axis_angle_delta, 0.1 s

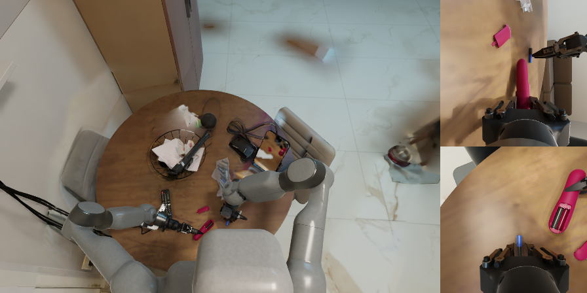R 323 -24 24, -15 6 -99, 37 93 0, 23. L 262 115 27, -20 -89 -41, -13 -40 91, 27. Camera 19 -13 1325, 50 2 -87, 0 -100 -2

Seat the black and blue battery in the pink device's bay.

right position: -0.4 0.3 -0.4; rotation: 0.62 0.62 -0.47 0.7; gripper: 2.4
left rotation: -0.88 -0.46 0.14 0.1; gripper: 0.0
